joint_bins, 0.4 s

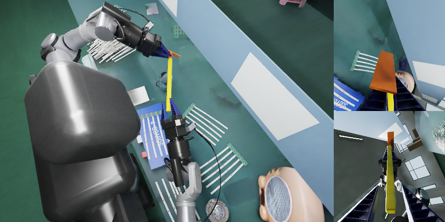R joints -26 -46 52 -117 -6 -22 66, 293 90 367, 30 92 24, -44 36 -82, 49. L joints 7 68 38 -132 87 63 6, 402 286 395, 74 -37 -57, 45 -37 82, 12. Camera 142 -192 969, 19 37 -91, 89 -46 0

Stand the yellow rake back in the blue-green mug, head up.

154 97 121 113 127 108 125 123 127 125 128 134 136 127 147 0
